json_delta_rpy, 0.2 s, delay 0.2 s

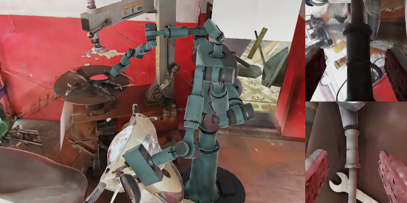R 545 -600 86, 40 -35 -85, -65 -76 0, 36. L 514 614 347, 77 -20 -60, -52 33 -79, 43. Camera 492 1561 1334, -8 -82 -56, -99 10 0

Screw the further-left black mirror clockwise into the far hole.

{"right": {"grip": 0.41}, "left": {"position": {"x": 0.2, "y": -0.2, "z": -0.9}, "grip": 0.00}}
